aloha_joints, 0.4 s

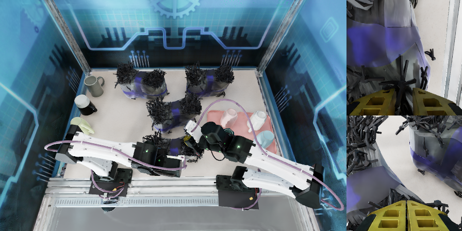R joints 63 50 42 -30 0 0, 135 -47 198, 36 70 -62, 89 -46 0, 0. L joints -95 80 72 -75 -23 -6, 41 49 182, 39 -15 -91, -92 -6 -39, 16. Camera -197 -9 963, 50 3 -86, 7 -100 0
[-1.665, 1.390, 1.264, -1.317, -0.404, -0.104, 0.17, 1.096, 0.873, 0.738, -0.528, 0.003, -0.002, 0.00]

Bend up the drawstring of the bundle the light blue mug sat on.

[-1.649, 1.397, 1.261, -1.275, -0.388, -0.084, 0.18, 1.097, 0.878, 0.737, -0.561, 0.000, -0.009, 0.00]
